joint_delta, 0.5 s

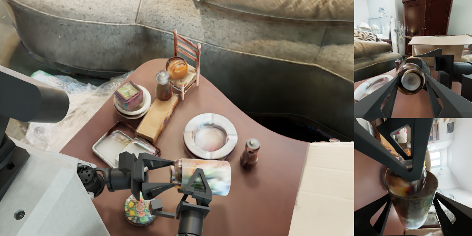R joints 30 -21 19 112 71 -5 -13, 412 -113 138, 95 30 -3, 8 -16 98, 87. L joints 24 45 -80 -99 35 -37 -1, 397 -48 149, 43 -88 17, -90 -44 0, 58. Camera 21 -259 1095, 48 24 -85, 42 -91 -2

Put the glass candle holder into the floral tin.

R500500500500500500500460 L489481515517497507513464
